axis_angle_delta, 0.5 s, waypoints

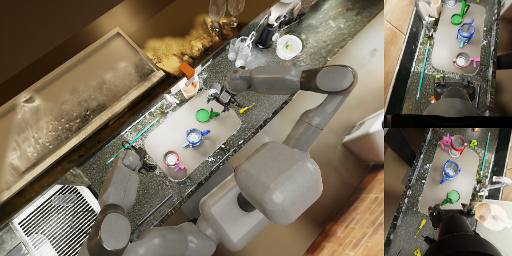R 413 -247 156, 12 18 -98, 92 36 18, 88. L 388 207 145, 6 -21 -98, -97 -25 0, 69. Camera 132 133 1272, 23 -18 -96, -62 -79 0

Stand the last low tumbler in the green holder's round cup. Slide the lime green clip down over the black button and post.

right position: 5.9 -5.8 -0.4; rotation: -0.50 -0.24 0.83 28.9; gripper: 8.9
left position: 7.4 3.6 -7.8; rotation: 0.44 0.12 0.89 6.8; gripper: 7.0
